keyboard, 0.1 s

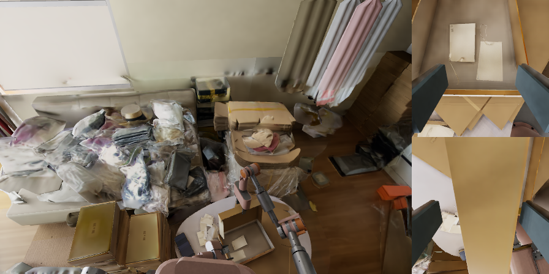R 226 1153 547, 5 98 -18, 31 -18 -93, 71. L 149 1312 343, 64 72 27, 37 2 -93, 62. Camera 1428, 1 71 70, 100 -1 0

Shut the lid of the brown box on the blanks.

R> d3 s11 i2 j2 L> a25 r6 s4 e1 j1 x2
